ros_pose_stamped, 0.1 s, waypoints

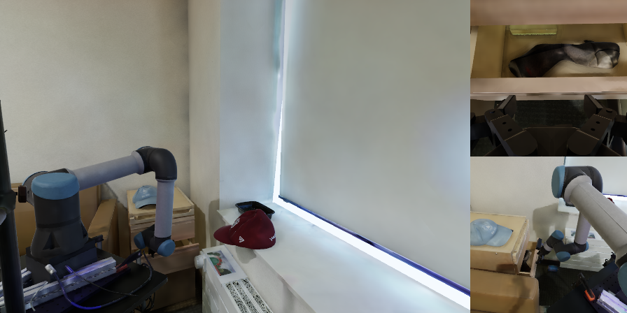R 566 128 -224, 28 37 -88, 80 -61 0, 85. Camera -388 -829 530, 88 45 -13, 45 -89 2
pose: {position: {x: 0.5656, y: 0.1283, z: -0.2242}, orientation: {x: -0.870, y: -0.431, z: -0.214, w: 0.108}}
gripper: {position: 0.0846}

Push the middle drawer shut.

pose: {position: {x: 0.6022, y: 0.1797, z: -0.2285}, orientation: {x: -0.848, y: -0.419, z: -0.289, w: 0.147}}
gripper: {position: 0.0850}
